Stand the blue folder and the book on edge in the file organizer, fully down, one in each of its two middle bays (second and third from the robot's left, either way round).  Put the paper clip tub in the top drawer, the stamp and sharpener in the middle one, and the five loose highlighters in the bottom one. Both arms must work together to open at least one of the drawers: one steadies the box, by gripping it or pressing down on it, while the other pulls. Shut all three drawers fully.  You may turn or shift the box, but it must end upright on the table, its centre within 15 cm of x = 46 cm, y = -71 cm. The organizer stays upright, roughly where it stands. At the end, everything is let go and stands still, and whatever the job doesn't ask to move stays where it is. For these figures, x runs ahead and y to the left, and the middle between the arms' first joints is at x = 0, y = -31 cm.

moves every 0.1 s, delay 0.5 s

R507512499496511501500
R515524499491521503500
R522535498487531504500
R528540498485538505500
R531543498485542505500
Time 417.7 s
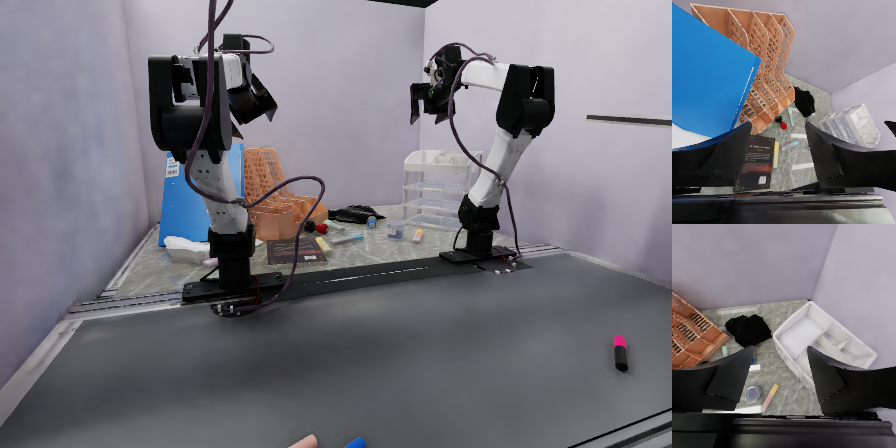C513 R574480546483530594598499518087 L445488488485529595581449529087

R533543496485543505500
R534540494486544505500
R535536492487544505500
R534523498491538504500
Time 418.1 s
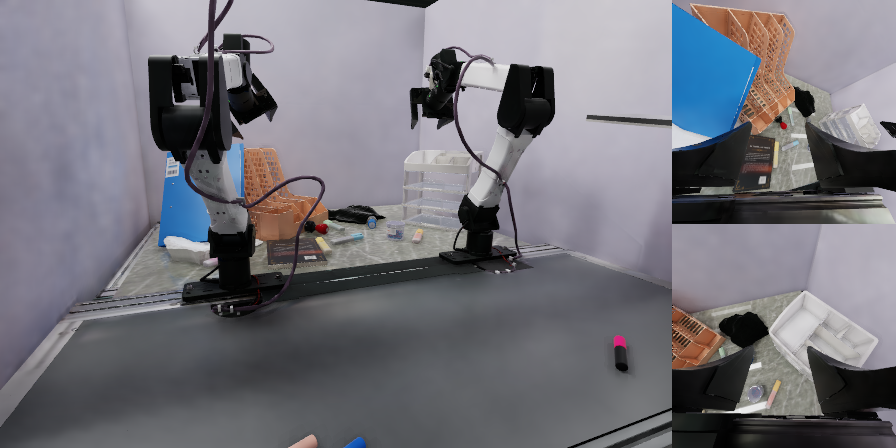C513 R576486546496537593600501504087 L445488488485529595581449529087

R534514504495532503500
R527503503499523501500
R520496501501515500500
R511491498503509499500
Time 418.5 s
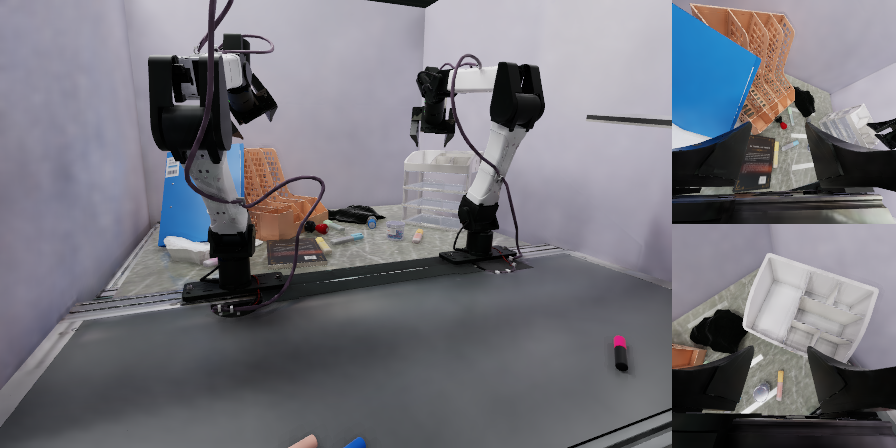C513 R583501545526554580595502468087 L445488488485529595581449529087

R508488499503506499500
R507488499503505499500
R507488500503505498500
R506491500502504498500
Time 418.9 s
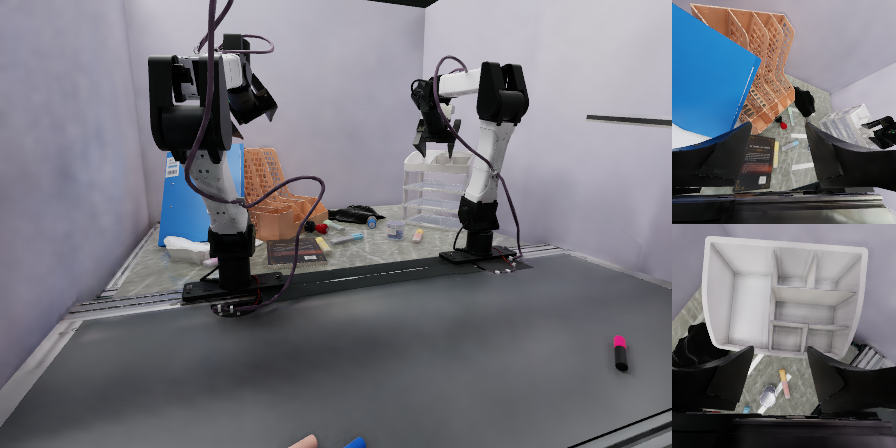C513 R590509547544562565583500444087 L445488488485529595581449529087

R504496500501503498500
R502500499
hold
hold
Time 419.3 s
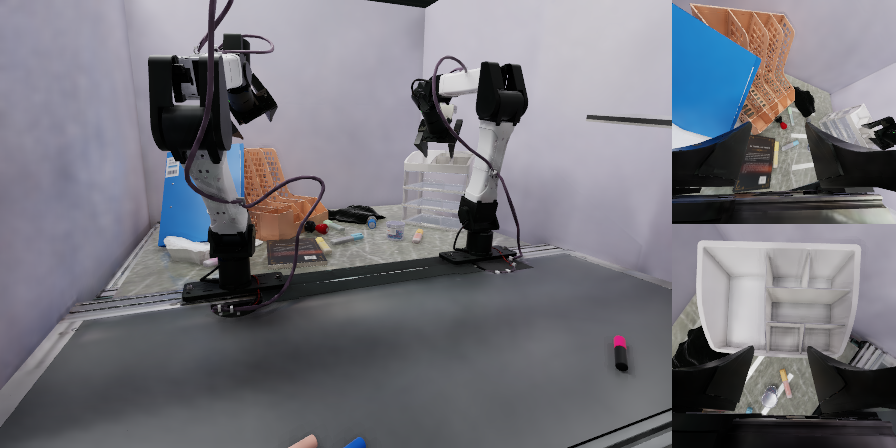C513 R591508546546562564581501441087 L445488488485529595581449529087

hold
hold
R502508504
R505516507
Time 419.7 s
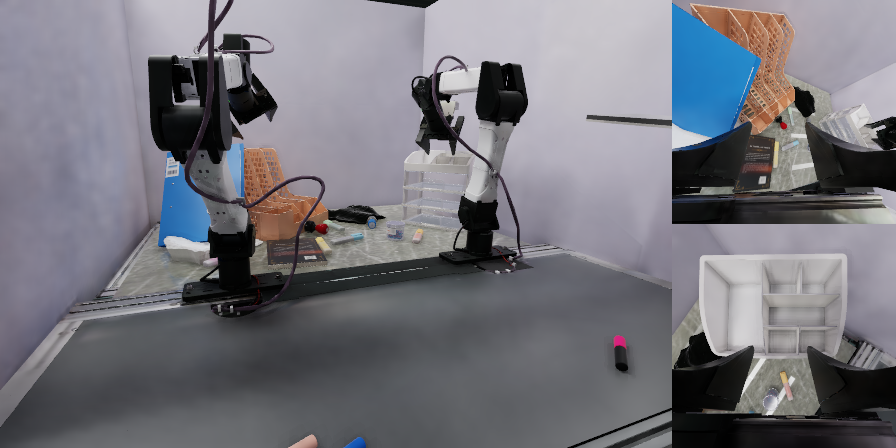C513 R592506546549560563579501439087 L445488488485529595581449529087

R506524510
R507530511
R505526511
R502521511500496501500
R499516510500496502500
R497514508500495502500
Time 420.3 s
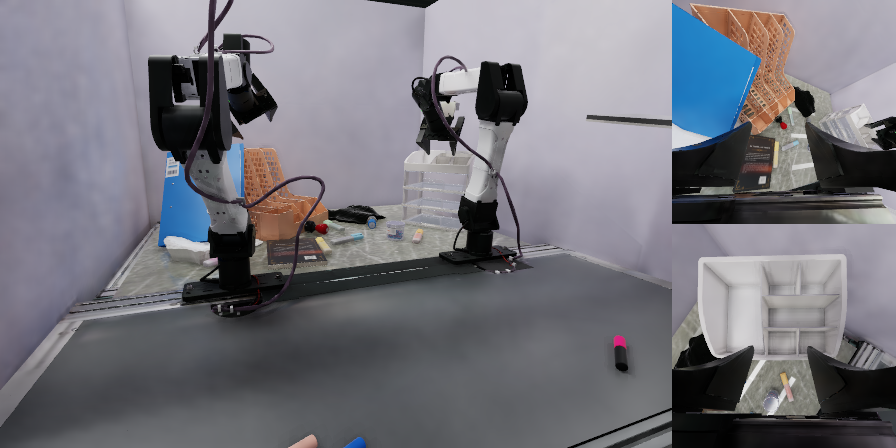C513 R593507547550560563578501437087 L445488488485529595581449529087

R496512505499495502493
R496511503499496501493
R496509502498496501483
R496509501498496501488
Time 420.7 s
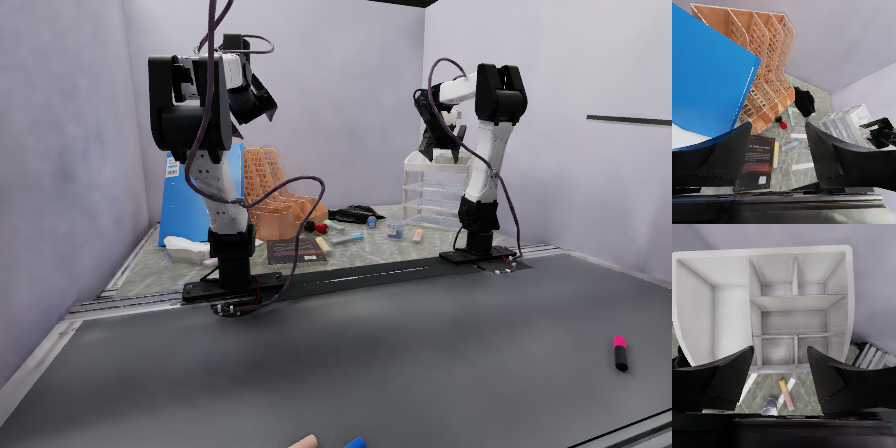C513 R596513549552559562577500436087 L445488488485529595581449529087

R497509501498496501473
R497509500498496501481
R498506499498497501486
R498506499498498501486
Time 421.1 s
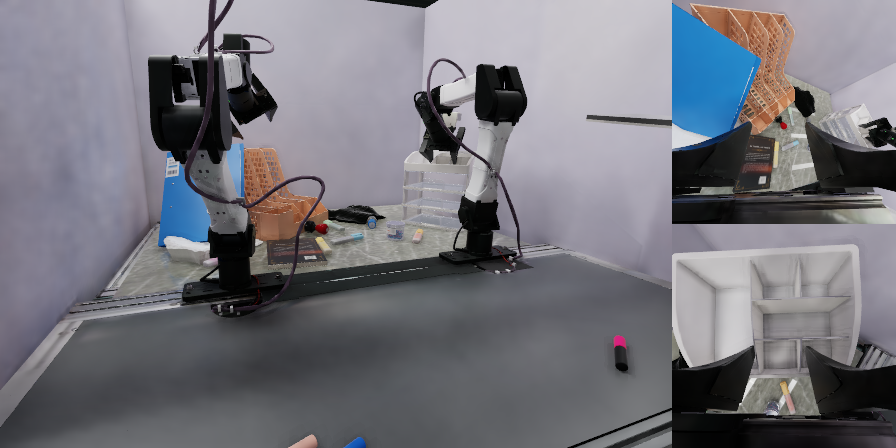C513 R596514550551559563577501436079 L445488488485529595581449529087

R498506499498498501486
R498506499
R498506499
R498506498
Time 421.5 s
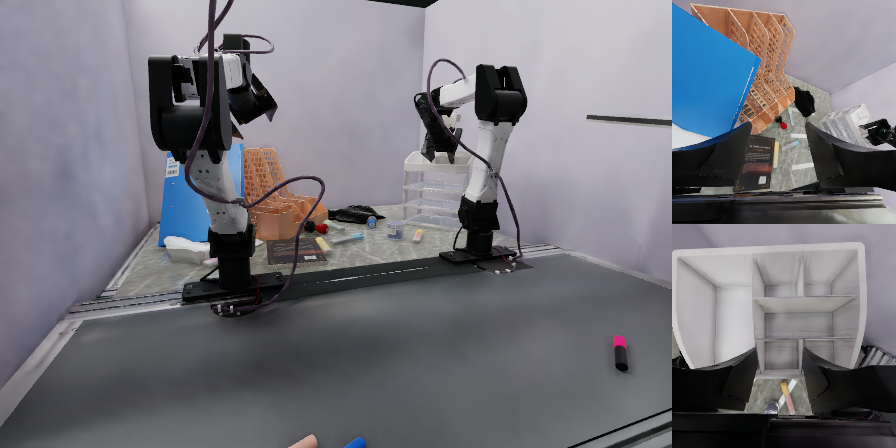C513 R596515551550559564578502437066 L445488488485529595581449529087

R498506498
R498505498
R496502502499497501490
R494498507500494500490
R488498513500488500490
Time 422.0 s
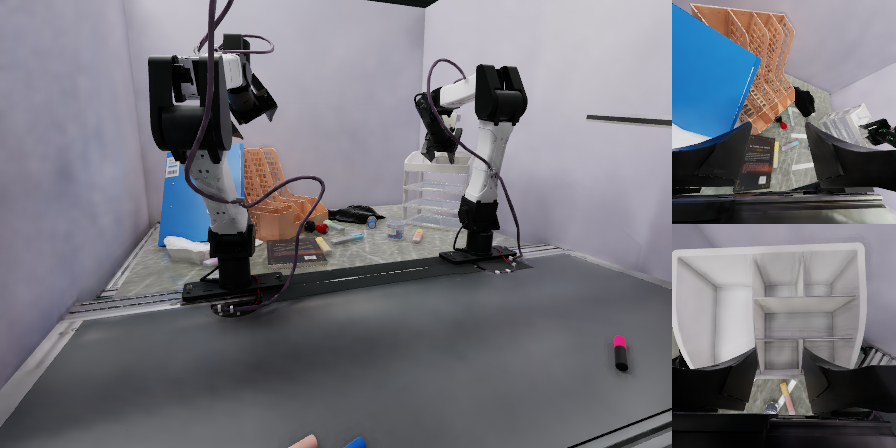C513 R596515551550559564578501438066 L445488488485529595581449529087

R482498520500482500490
R477498525500478500490
R472498529501475500490
R469497530501473501490
R467497531501472501490
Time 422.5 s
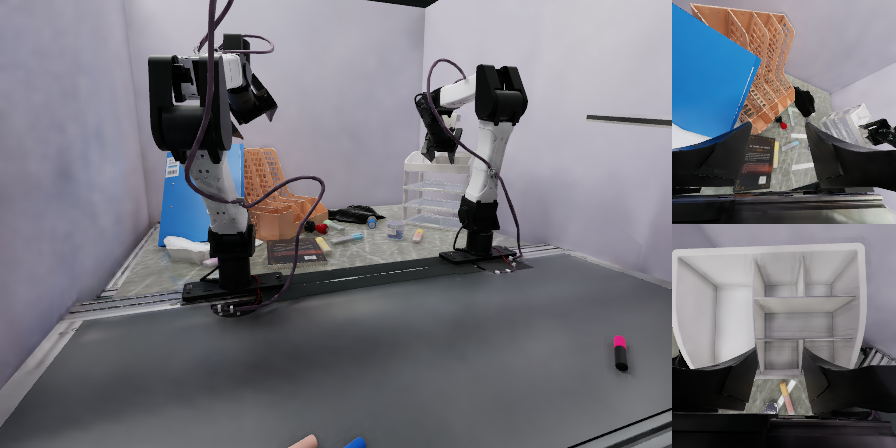C513 R596515551549559564579501439066 L445488488485529595581449529087

R467497529500472501490
R467497528500473501490
R471497521499478501490
R476497513499483501490
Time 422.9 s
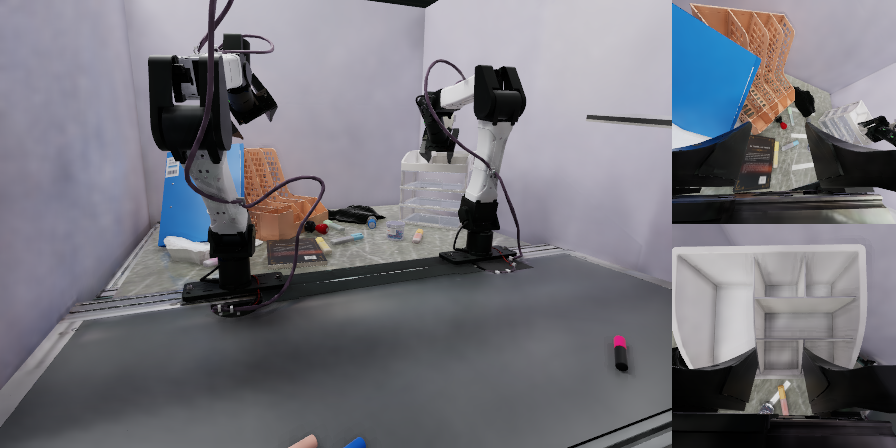C513 R594515556540558570587500450065 L445488488485529595581449529087

R481497507499488502490
R483497504499491502490
R485497503499492502490
R485497503499492502490
